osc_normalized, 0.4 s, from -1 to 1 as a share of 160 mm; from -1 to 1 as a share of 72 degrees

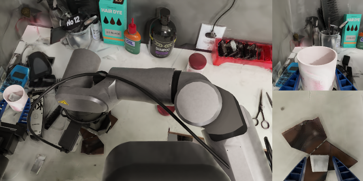R 348 117 21, 1 0 -100, 44 90 0, 45. L 394 310 107, 98 -21 0, -21 -98 0, 53. Camera -1 10 857, 49 -2 -87, -2 -100 1

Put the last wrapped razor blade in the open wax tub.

[0.003, -0.002, -0.012, 0.000, 0.000, 0.000, 0.09, 0.000, 0.000, 0.000, 0.000, 0.000, 0.000, 0.78]
